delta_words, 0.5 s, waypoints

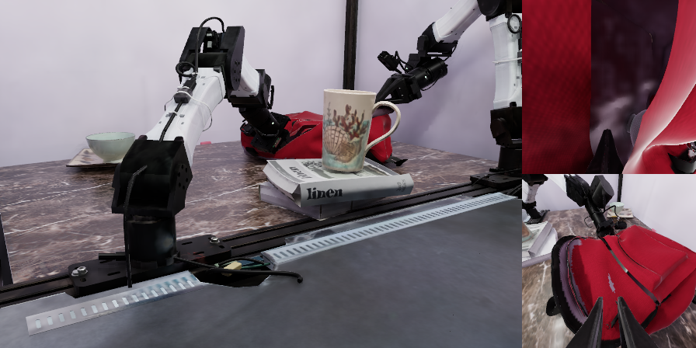R 317 123 1247, -87 45 -21, -24 0 97, 21. L 62 243 1197, 47 66 59, 52 -74 42, 0. Camera 269, 0 25 97, 100 1 0

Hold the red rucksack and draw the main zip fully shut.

R right 6 down 3 away 3 tipaway 6 cw 1 tipright 25 open 1 L left 15 down 14 near 6 tipnear 4 ccw 2 tipleft 1
